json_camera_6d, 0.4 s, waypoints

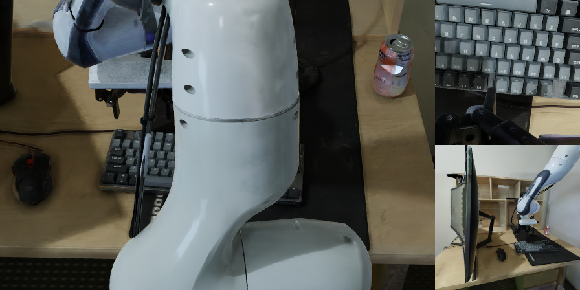R -131 -50 1282, 2 71 70, -100 -1 5, 88. Camera 985, 0 -70 -71
{"arm": {"position": [-0.131, -0.050, 1.282], "rotation": [-0.041, 0.703, -0.710, -0.999, -0.011, 0.046], "gripper": 0.088}}

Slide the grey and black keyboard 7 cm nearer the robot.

{"arm": {"position": [-0.046, -0.064, 1.291], "rotation": [-0.100, 0.705, -0.702, -0.995, -0.071, 0.069], "gripper": 0.088}}
